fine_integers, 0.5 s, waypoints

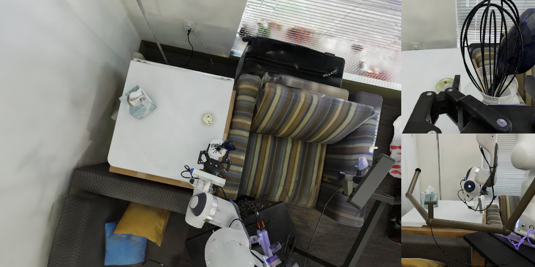R 574 -68 166, 71 -63 -31, -67 -75 1, 88. Camera 618 5 1056, 5 -2 -100, -36 -93 0
57414,-6811,16562,21039,-7933,15174,8780

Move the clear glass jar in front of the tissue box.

57800,-7107,16353,21054,-7944,15173,8346
